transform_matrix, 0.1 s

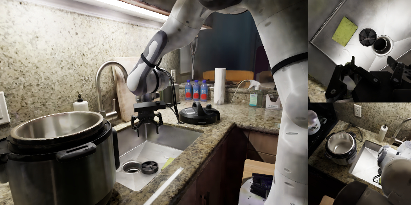R 546 -173 1, -5 0 -100, 77 64 -4, 88. Camera 120 518 354, 47 -85 -23, -88 -48 -3
matrix: -0.641 0.766 -0.049 0.546 0.767 0.641 -0.001 -0.173 0.031 -0.038 -0.999 0.001; gripper: 0.088

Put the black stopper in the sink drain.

matrix: -0.618 0.785 -0.051 0.541 0.786 0.619 -0.002 -0.166 0.030 -0.041 -0.999 -0.087
